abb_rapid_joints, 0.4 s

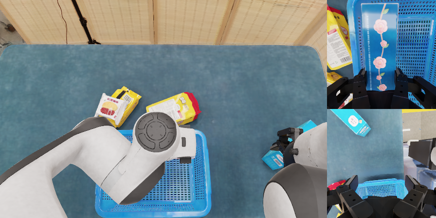R joints 0 -41 0 -154 0 114 46, 332 -248 318, 1 1 -100, -100 1 -1, 85. L joints -13 -8 -19 -153 4 150 4, 380 28 165, 12 2 -99, -99 -11 -12, 42. Camera 230 0 860, 38 4 -93, 10 -99 0
T_ROB_R: MoveAbsJ [0.5,-40.8,-0.5,-153.8,-0.2,113.7,46.0], vmax, fine, tool0;
T_ROB_R: g_MoveTo 84.9;
T_ROB_L: MoveAbsJ [-12.6,-8.4,-19.4,-152.5,3.8,150.3,3.6], vmax, fine, tool0;
T_ROB_L: g_MoveTo 41.7;

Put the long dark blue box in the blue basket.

T_ROB_L: MoveAbsJ [-10.2,7.6,-17.7,-152.4,25.3,164.5,-13.1], vmax, fine, tool0;
T_ROB_L: g_MoveTo 1.6;
